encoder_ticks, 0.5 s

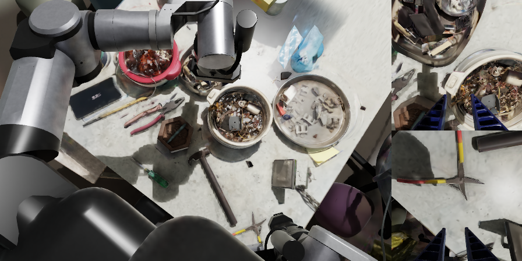R joints -69 -71 91 -143 -54 73 -139, 199 -201 101, -1 0 -100, 57 82 0, 25. L joints -64 52 -52 -93 71 87 8, 419 169 147, 10 -3 -99, 49 -87 8, 32. Camera 163 44 889, 15 12 -98, 61 -79 0
1259,1236,3082,421,1434,2875,466,25,1320,2639,1455,995,2858,3035,2142,32

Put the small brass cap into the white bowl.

done
